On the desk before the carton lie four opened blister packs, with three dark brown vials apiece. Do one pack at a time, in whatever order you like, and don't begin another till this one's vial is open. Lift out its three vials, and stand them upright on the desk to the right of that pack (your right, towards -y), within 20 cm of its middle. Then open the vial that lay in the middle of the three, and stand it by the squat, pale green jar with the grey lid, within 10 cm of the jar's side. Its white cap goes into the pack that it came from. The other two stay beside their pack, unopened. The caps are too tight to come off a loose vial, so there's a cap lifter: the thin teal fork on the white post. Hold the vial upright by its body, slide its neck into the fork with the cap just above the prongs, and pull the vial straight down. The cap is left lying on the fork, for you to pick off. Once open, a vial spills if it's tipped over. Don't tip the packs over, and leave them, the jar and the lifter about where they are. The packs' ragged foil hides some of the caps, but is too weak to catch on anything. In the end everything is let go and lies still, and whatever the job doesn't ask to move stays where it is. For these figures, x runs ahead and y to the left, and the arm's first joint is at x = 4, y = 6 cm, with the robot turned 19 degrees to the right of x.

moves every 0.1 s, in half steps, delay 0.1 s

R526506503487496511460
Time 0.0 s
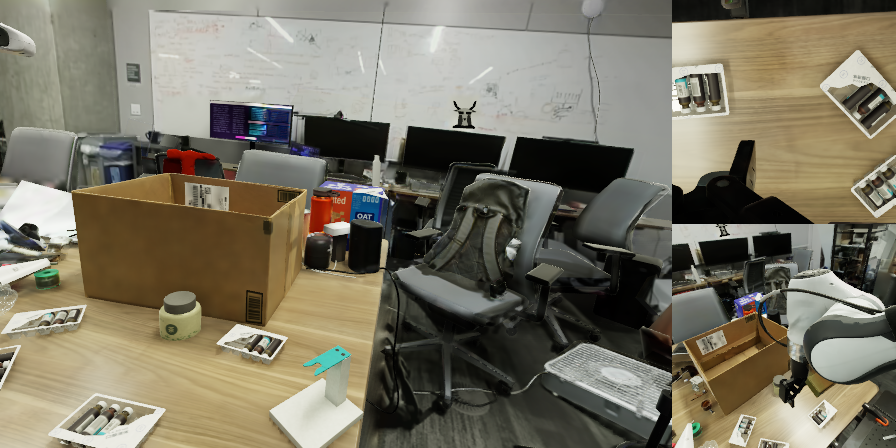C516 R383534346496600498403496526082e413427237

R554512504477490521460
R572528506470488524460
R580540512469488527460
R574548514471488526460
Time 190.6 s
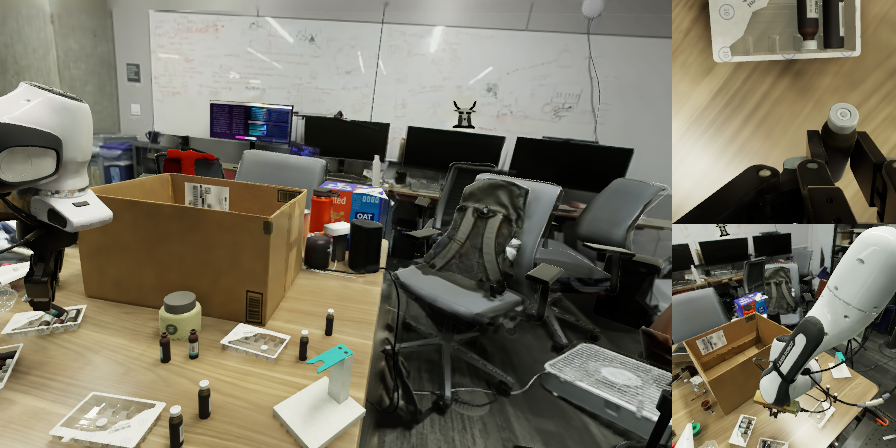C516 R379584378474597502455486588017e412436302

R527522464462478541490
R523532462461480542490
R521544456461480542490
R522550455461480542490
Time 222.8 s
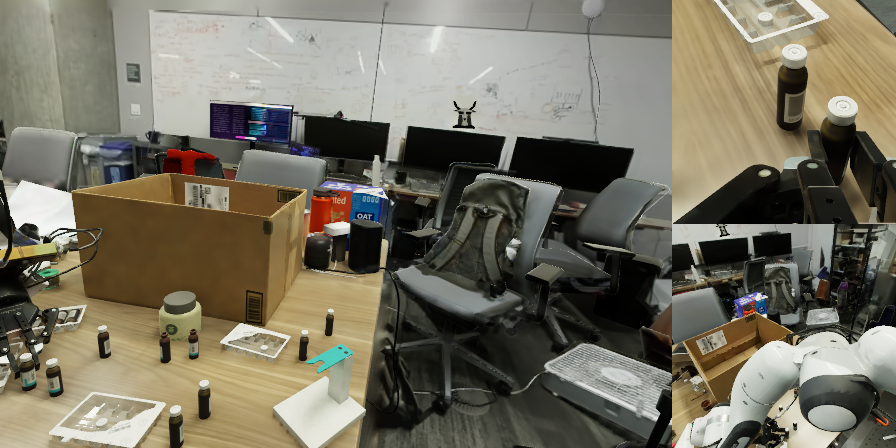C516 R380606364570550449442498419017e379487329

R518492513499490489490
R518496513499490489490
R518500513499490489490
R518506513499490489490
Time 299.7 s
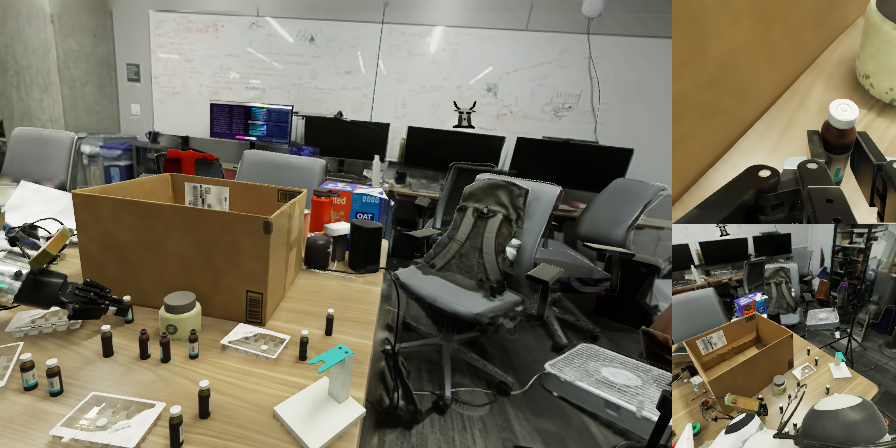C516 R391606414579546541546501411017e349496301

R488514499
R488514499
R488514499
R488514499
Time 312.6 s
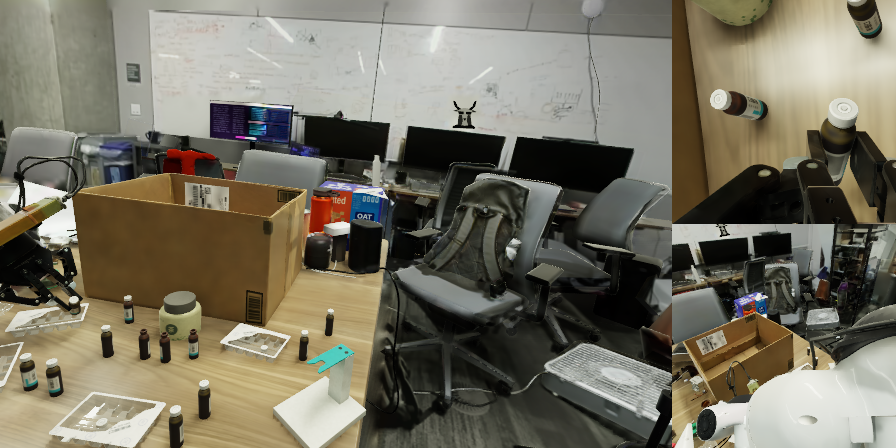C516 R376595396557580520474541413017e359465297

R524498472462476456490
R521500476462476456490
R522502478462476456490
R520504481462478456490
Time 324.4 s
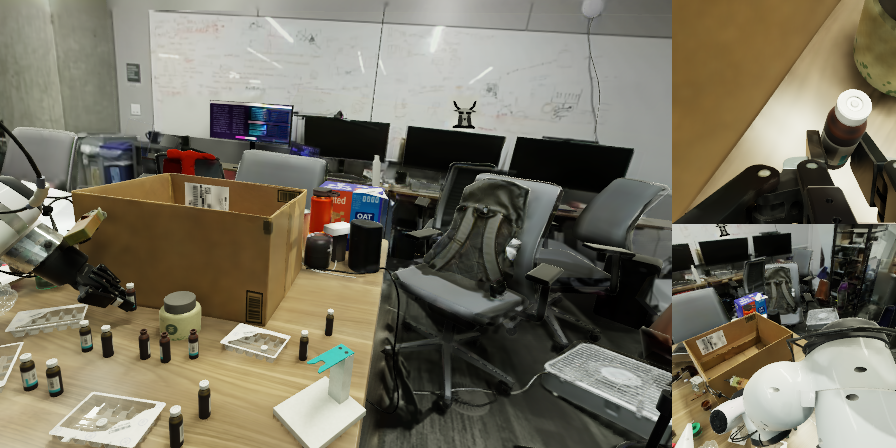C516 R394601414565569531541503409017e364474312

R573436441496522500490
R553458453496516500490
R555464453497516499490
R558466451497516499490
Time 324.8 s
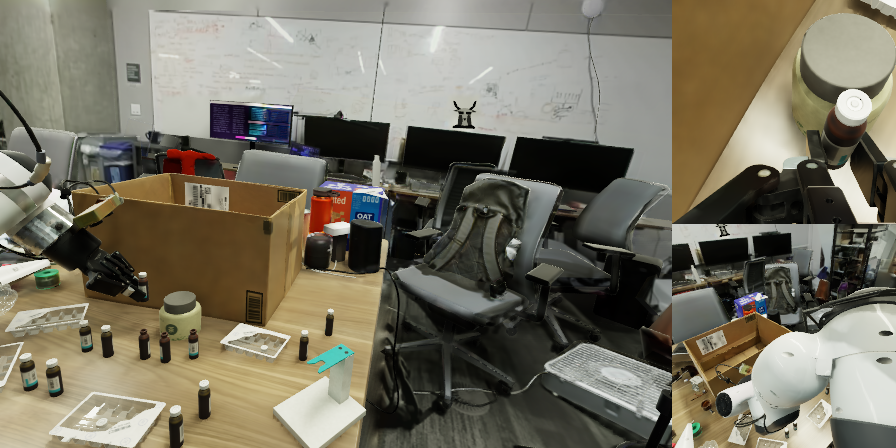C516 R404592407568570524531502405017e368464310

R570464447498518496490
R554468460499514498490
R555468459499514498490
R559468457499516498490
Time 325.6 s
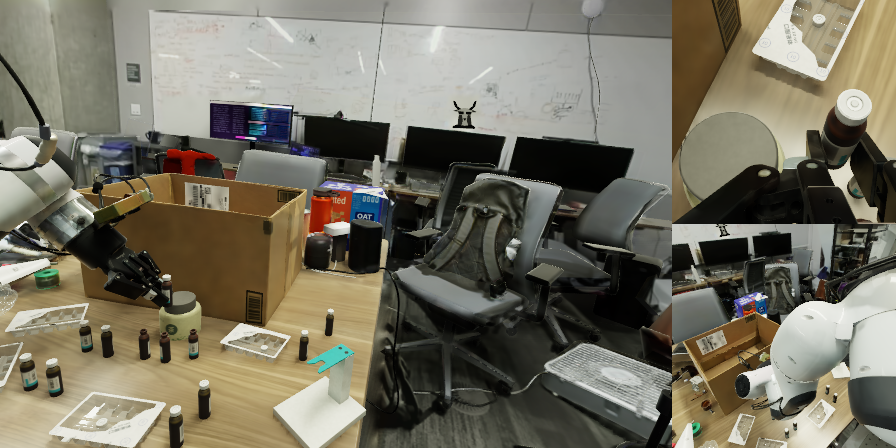C516 R423586394571570512516500401017e375455307

R574476456502516499490
R556480470502512499490
R558482469502512499490
R562486467501512502490
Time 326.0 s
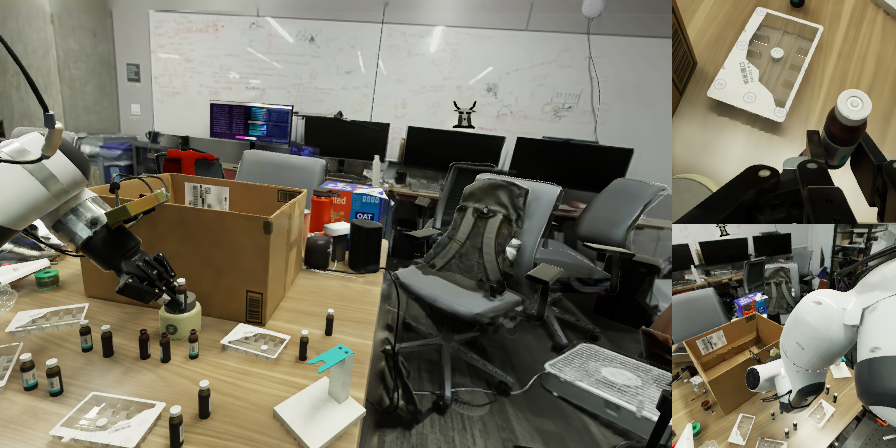C516 R433584387572569506508500400017e377452306

R572486461501514502490
R557488476502510504490
R559492475502510504490
R564492472504512503490
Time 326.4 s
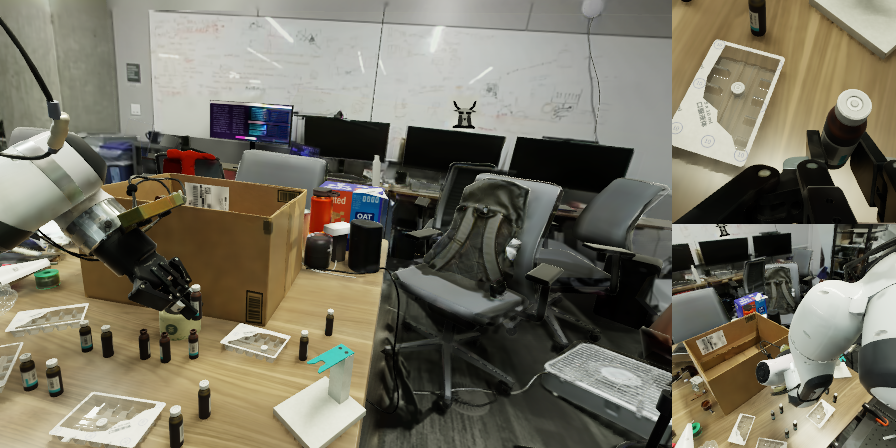C516 R442583380573568501502499400017e380449305

R575494467504514503490
R559494479504510503490
R561498478504512503490
R564500477504514503490
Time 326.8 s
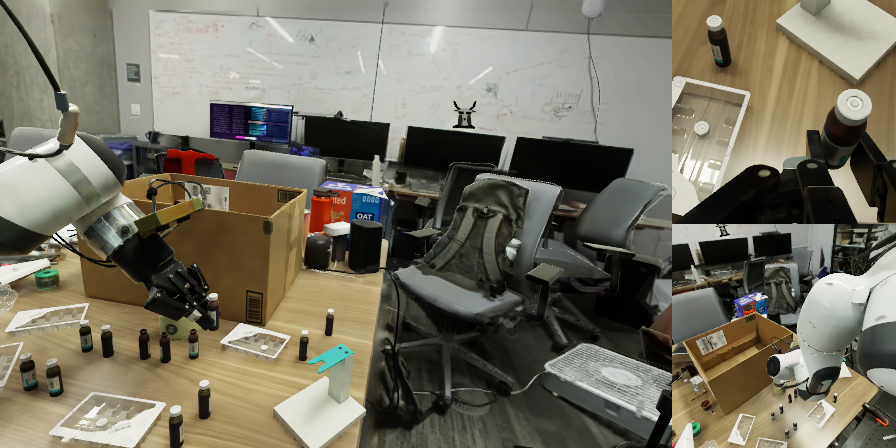C516 R452583373573568496495499400017e383448306

R575502471504516503490
R560500481504510503490
R564502481504512503490
R567506478503514501490
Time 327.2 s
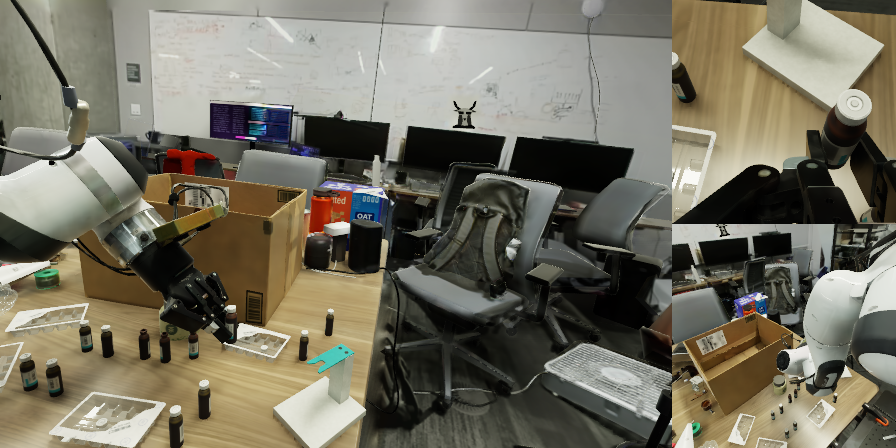C516 R461584367572569490487499401017e386447308

R578510472503516501490
R563508484503512501490
R568514484504512500490
R574518483504514498490
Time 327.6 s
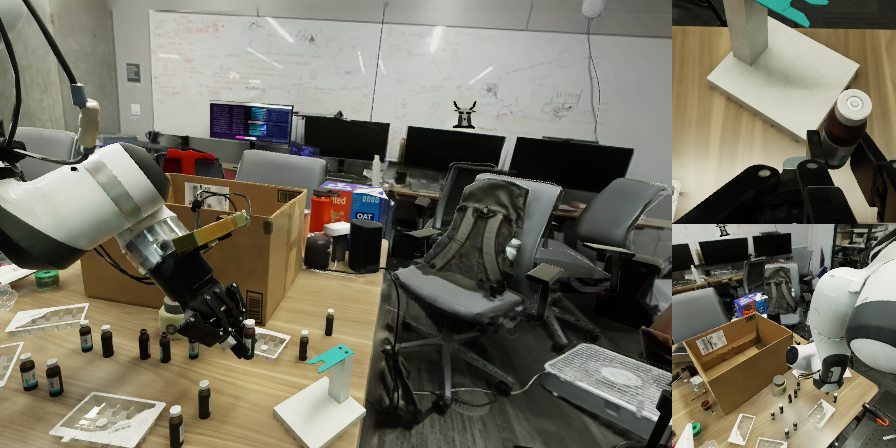C516 R470586360570570485479499402017e390448310

R584526476503518496490
R572522487503514496490
R566530489501514497490
R557536494501516497490
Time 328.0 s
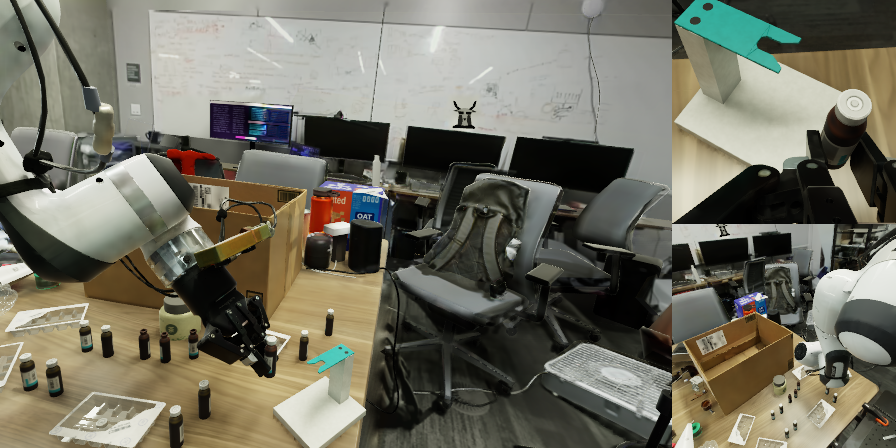C516 R479588354569570479472500404017e393449314

R554542495502516499490
R550540502504516498490
R546538506503514496490
R538530512503510496490
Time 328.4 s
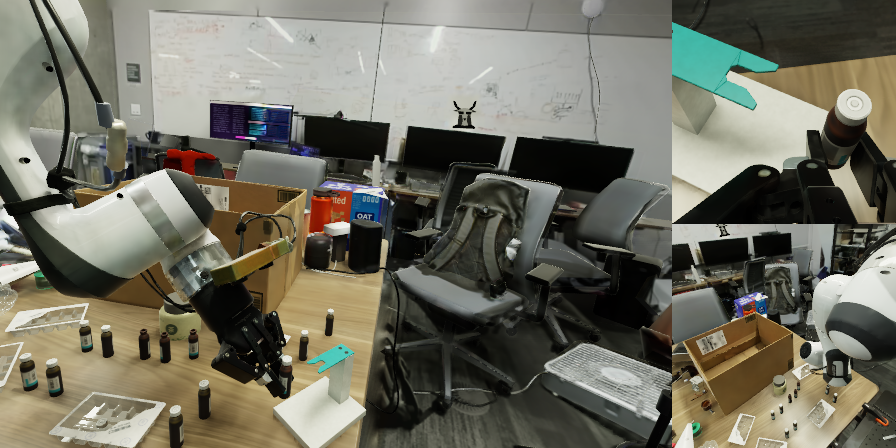C516 R485593350567570474464499407017e396453318

R532524524501506497490e519532533
R528518533
R528516538
R528512538
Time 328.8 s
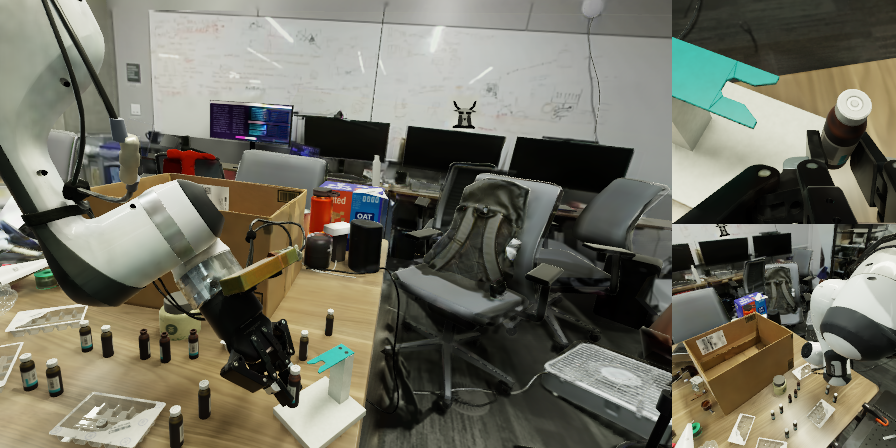C516 R488595350566570472462500408017e398455321

R529512535
R529512535
R527512531
R522512527
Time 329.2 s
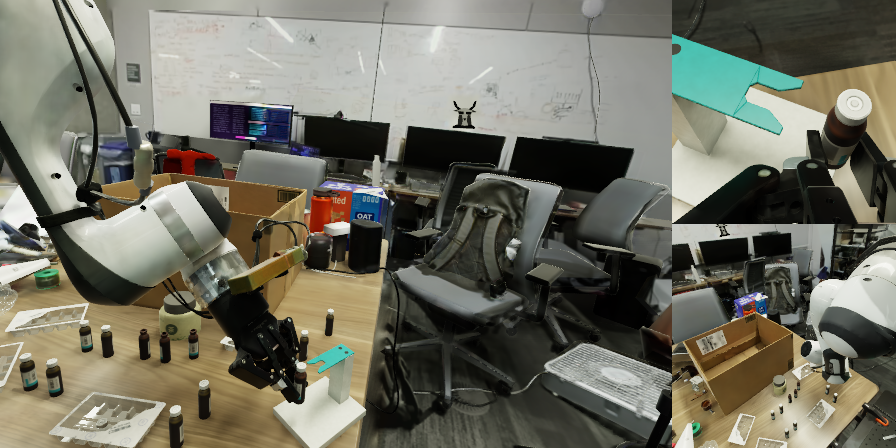C516 R490596352566570473461501408017e399456323

R518510522
R514510520
R514508520
R513506516
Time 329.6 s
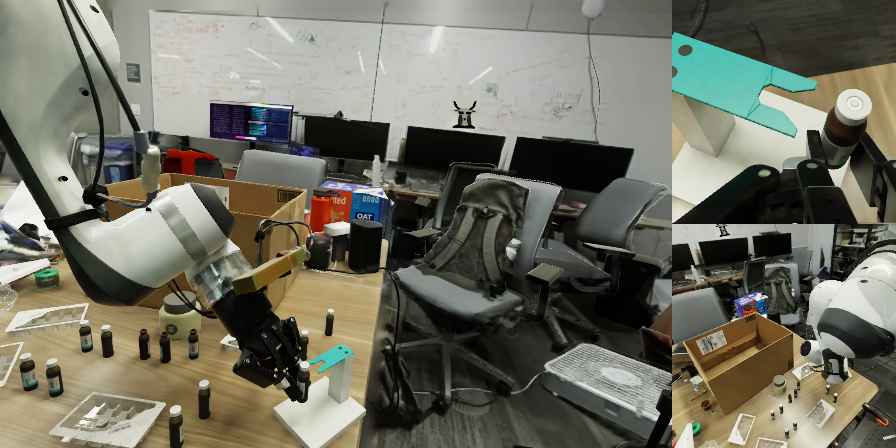C516 R491596353567570473461501408017e400457324

R512504510
R506502504
hold
hold
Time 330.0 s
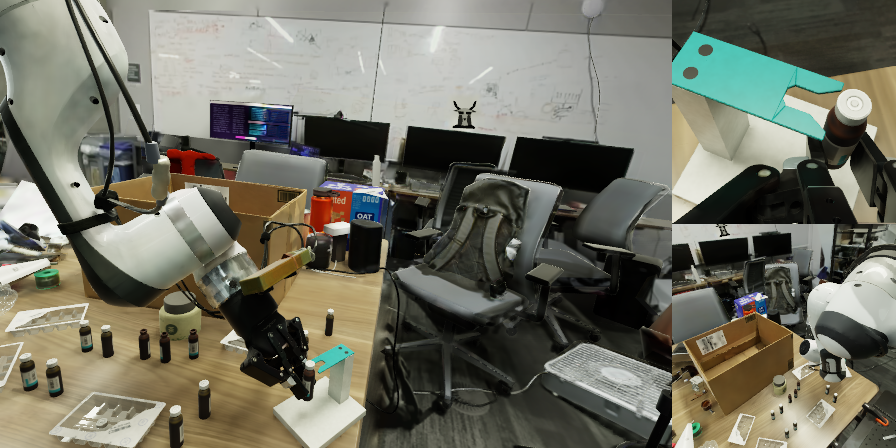C516 R493597355567569472461501408017e401459325

R496496497
R497496499
R497496499
R497496499
R497496499
R497496499
R497496499
R497496499
R497496499
R497496499
R497498499
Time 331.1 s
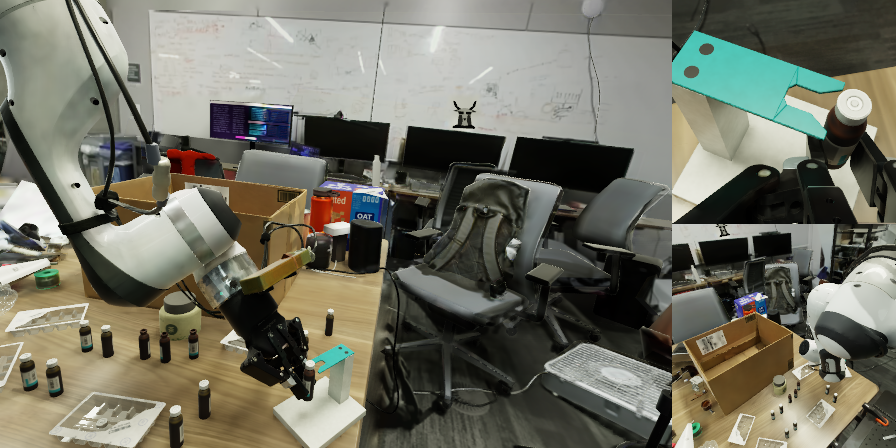C516 R493597355567569472461500408017e401459325

hold
hold
hold
R498500496
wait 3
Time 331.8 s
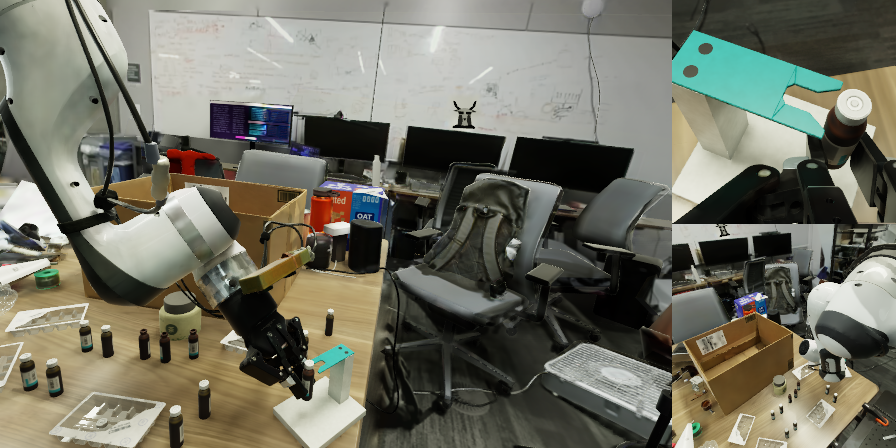C516 R492597355567569472461500408017e401459325

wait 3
R506500504
R511504508
R512504510
R513506513
R517508516
R518508518
R520510517
R518510513
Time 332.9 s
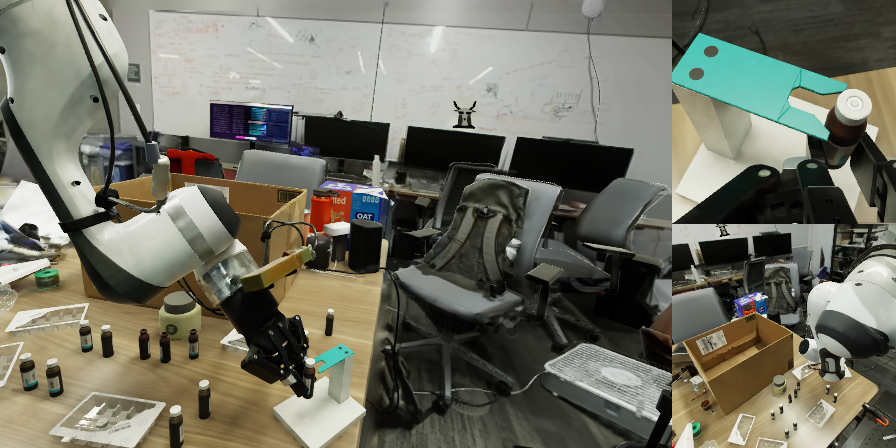C516 R493597356566569472461500408017e401459325

R517510512
R513512509
R513512509
R512512510
R512512510
R511512508
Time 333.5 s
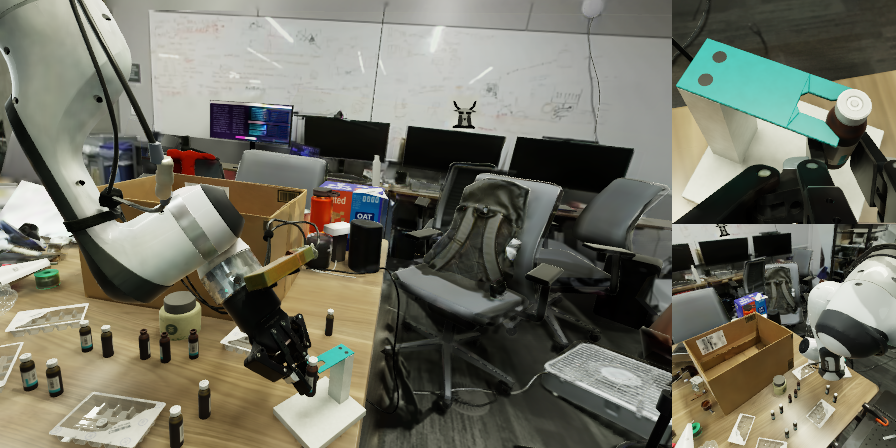C516 R494596356566569472461500408017e401459325

R508512507
R504508504
R501504502
hold
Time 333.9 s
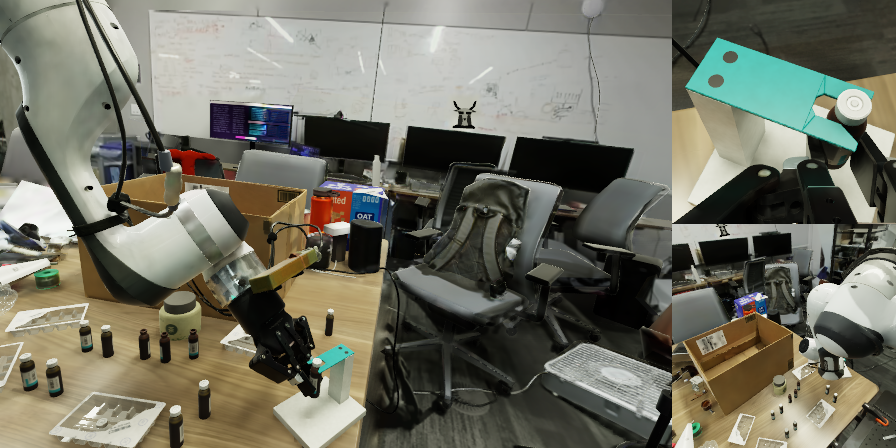C516 R495598357567569472461500408017e402461327

hold
hold
hold
hold
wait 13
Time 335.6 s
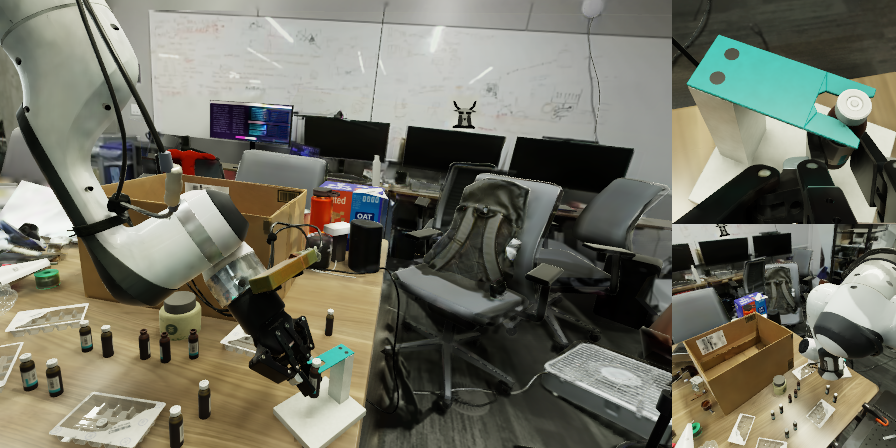C516 R495598358567569472461500408017e402461327

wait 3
R504500503
R504500504
R507500505
R511502508
R512502510
R513502512
R513502512
R513502512
R512504510
R512506510
R515510513
R516514514
R516520514
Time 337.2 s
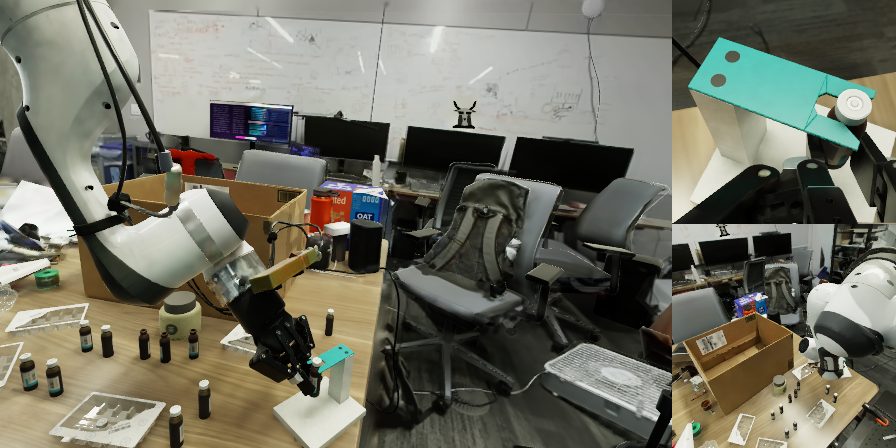C516 R495598358566569472461501408017e402461327

R513526513
R512532510
R509536509
R508538507
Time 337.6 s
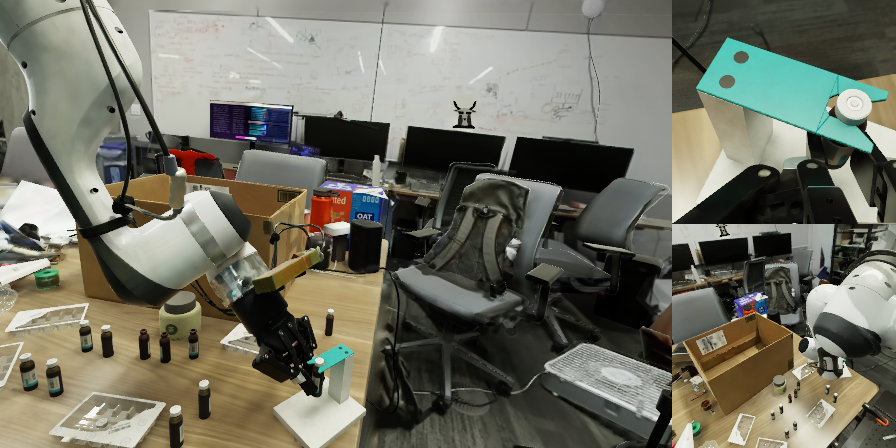C516 R496598358567569472461500408017e403462327

R509542509
R509542509
R509542509
R509536509
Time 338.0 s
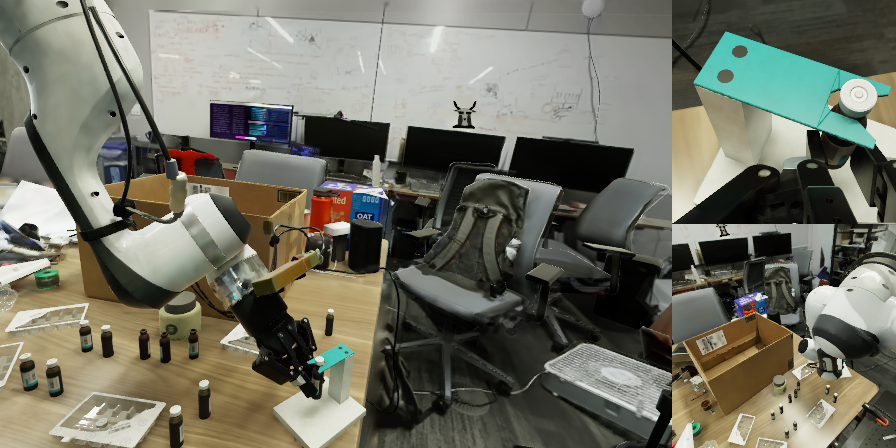C516 R496600358567569471461500408017e403463328

R507528510
R507520510
R505512506
R502504504
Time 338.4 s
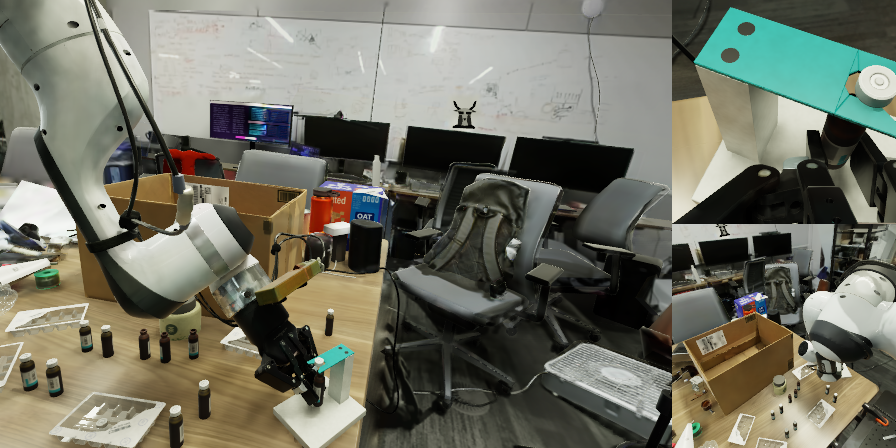C516 R497604359567569472461500408017e403466330

hold
R496496500
R495496498
R496496497
R496496497
R496496497
R496496497
R496496497
R496496497
R496496497
R496498497
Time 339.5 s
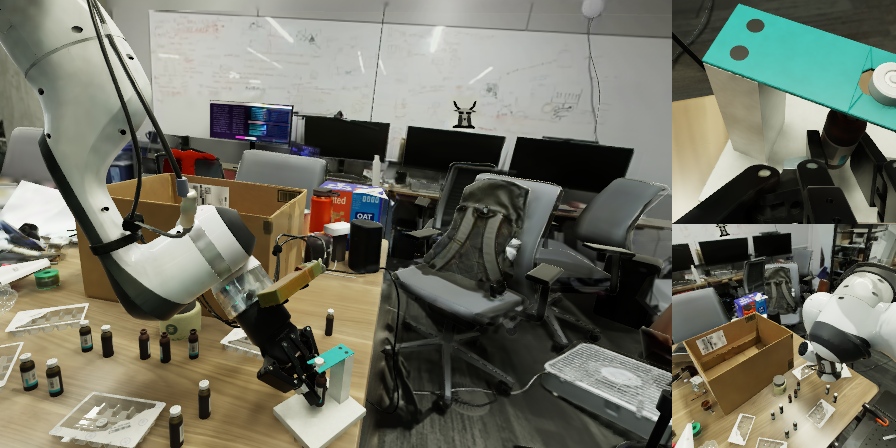C516 R497604360567569472461500408017e404467331

R497498495
R498498496
hold
hold
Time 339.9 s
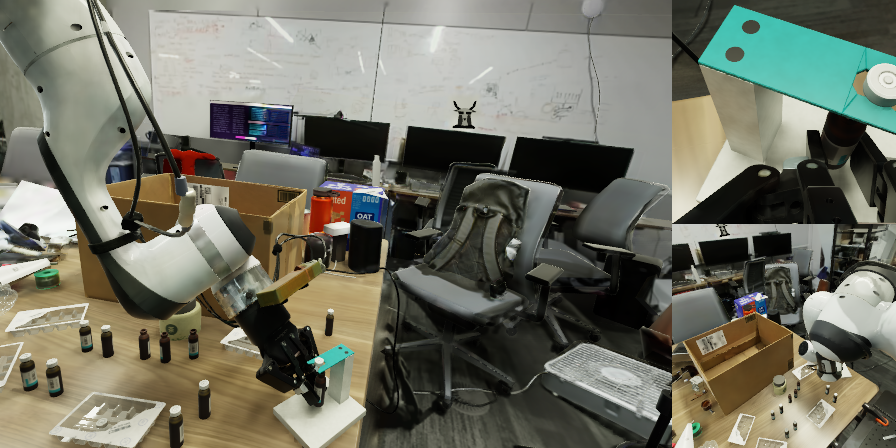C516 R497604360566569472461500408017e404466331

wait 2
R482500482
R465500466
R444488454500496500490
R430474454502490499490
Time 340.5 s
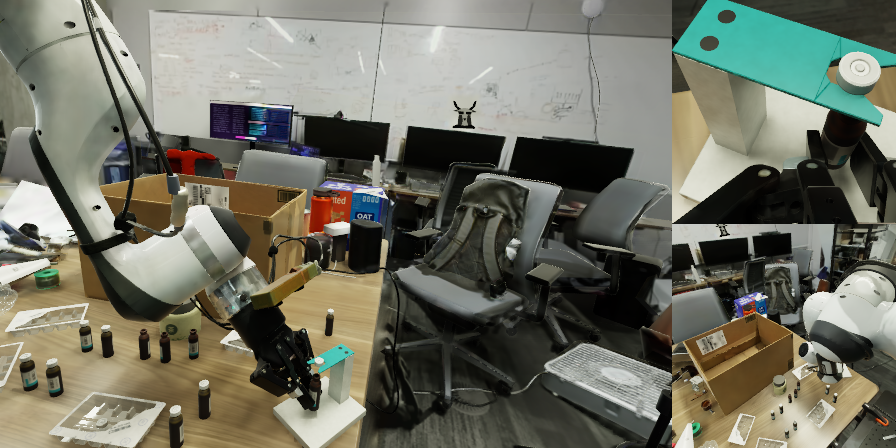C516 R494604357566569471461500408017e402465329

R410448471502476499490
R391428488502466499490
R387430503503464501490
R392438512503468501490
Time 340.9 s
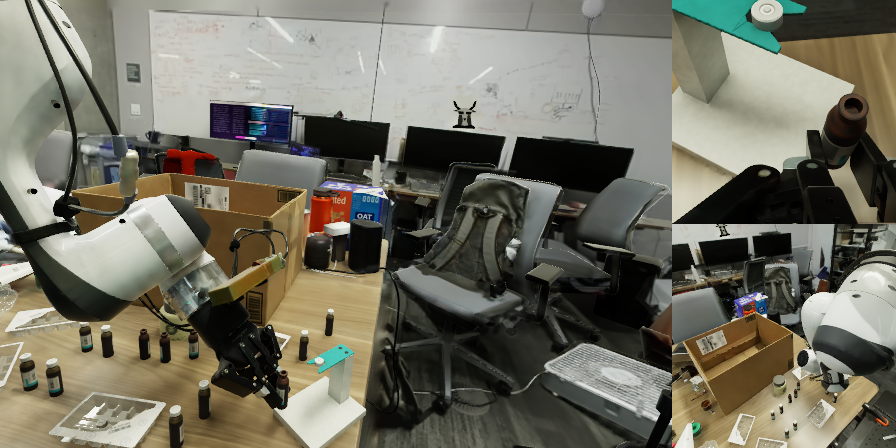C516 R481599354570569479471500404017e392459322

R405450516501472502490
R440462514501480502490e493454450
R448466521500482500490
R447466529501482497490
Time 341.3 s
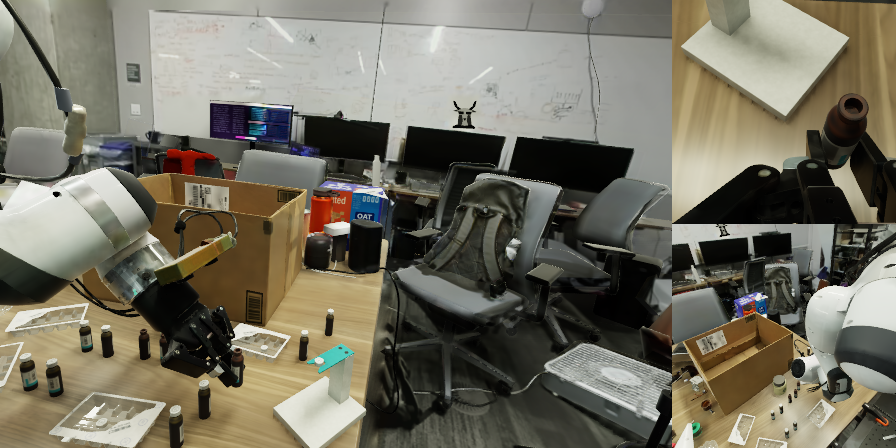C516 R465593356570570490486500401017e385451311

R437464536501480497490
R449468532500484496490
R445470534500484496490
R444472539500482496490
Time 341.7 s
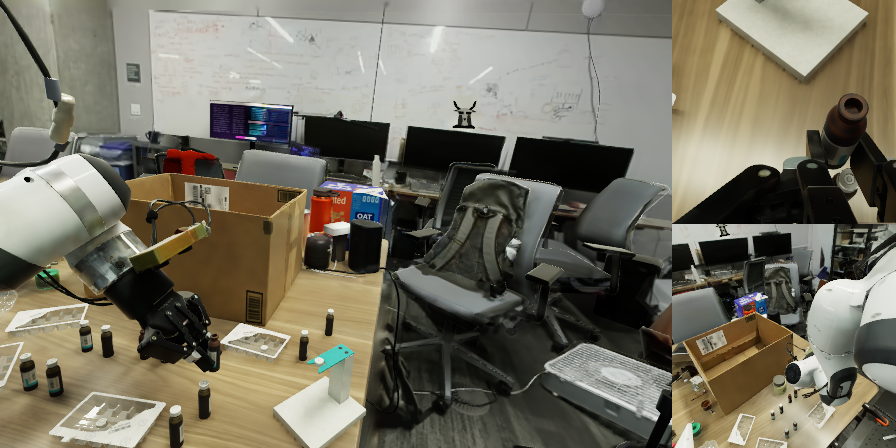C516 R455591360570571496495500400017e384448306

R435474548500480496490
R448476544500484496490
R445480552501482493490
R444482557499480494490
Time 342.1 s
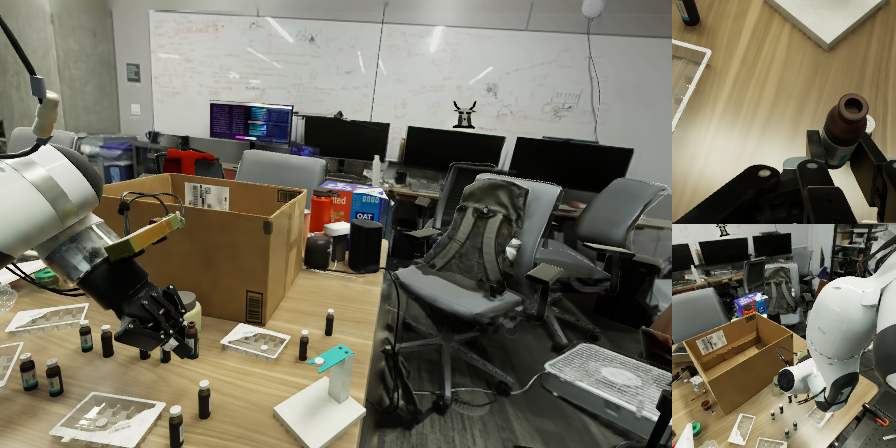C516 R445589364570571502503501400017e382446302

R436484564499478494490e491502496
R450484556499482494490
R449486559499480494490
R447488564499480494490
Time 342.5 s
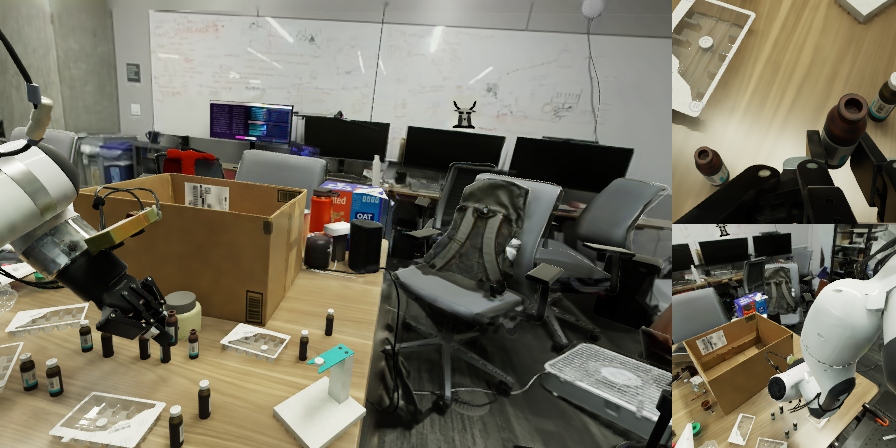C516 R435589370569571509511501401017e380446301

R439490571499476494490
R453490562498480492490
R454496565497478490490
R453502571497478490490
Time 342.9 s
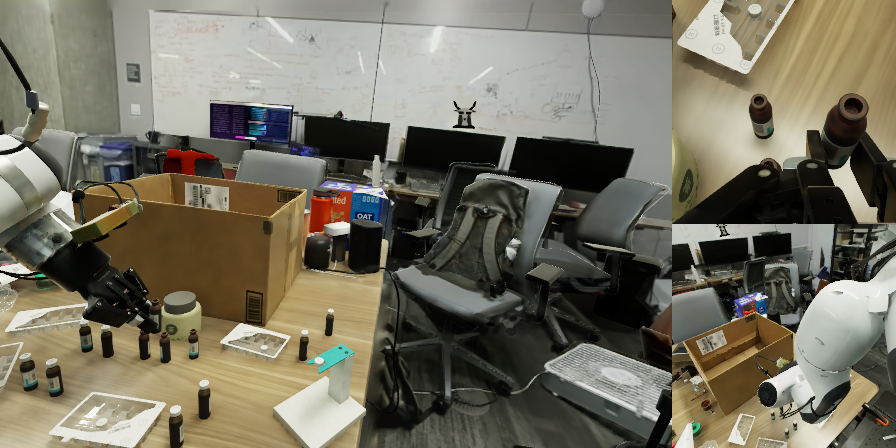C516 R425588377568572515519503402017e379447300

R445508579497474490490
R461510569499478489490
R461516573499478489490
R459522579499476489490
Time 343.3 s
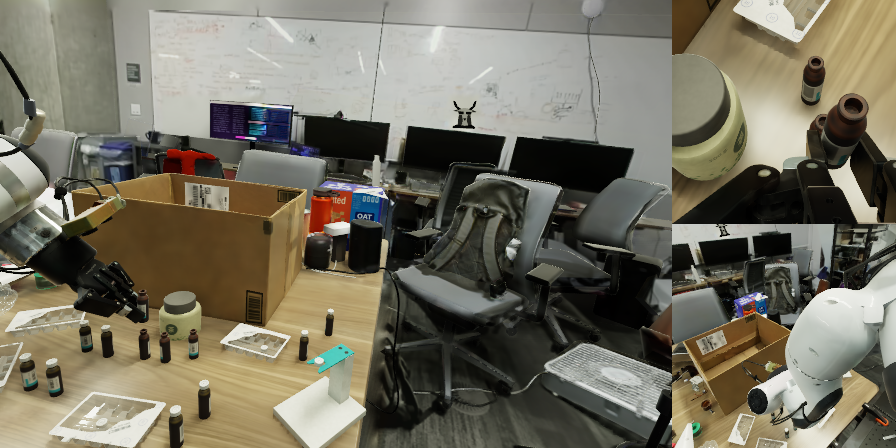C516 R416589384566572521528503404017e376449301

R450526588497472490490
R462524575498476492490e479548533
R464534581498476492490
R467540586499474494490
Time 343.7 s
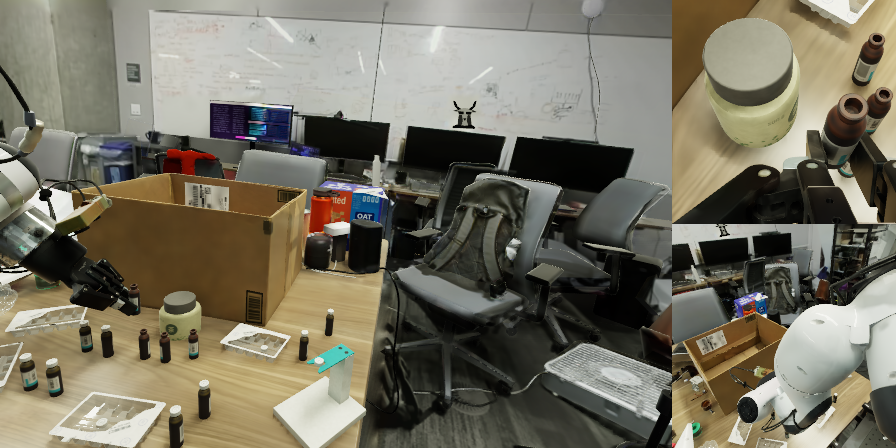C516 R408591392565571528537503407017e373453303

R463548597497470495490
R472544583497474495490
R478552585497472495490
R481558583497472495490
